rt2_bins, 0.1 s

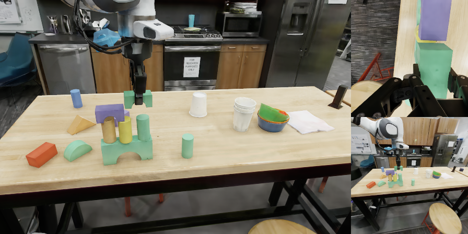R 512 -326 214, -2 3 -100, 93 36 -1, 36. Camera -56 -476 487, 87 7 -50, 9 -100 3

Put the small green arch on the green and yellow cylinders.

0 128 128 126 127 128 128 255
